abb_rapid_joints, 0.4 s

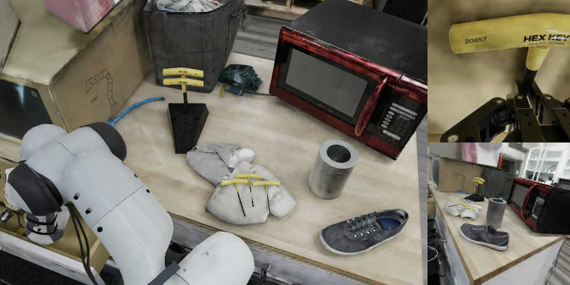R joints 66 61 4 -97 -37 195 17, 169 732 -144, 2 59 -81, -100 5 1, 12. Camera -151 -93 854, 62 22 -76, 33 -94 -1
MoveAbsJ [65.7,61.2,4.4,-96.7,-36.5,195.0,17.2], vmax, fine, tool0;
g_MoveTo 11.5;

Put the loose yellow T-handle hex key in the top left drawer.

MoveAbsJ [65.9,61.2,4.2,-96.7,-36.9,194.9,17.3], vmax, fine, tool0;
g_MoveTo 0.4;
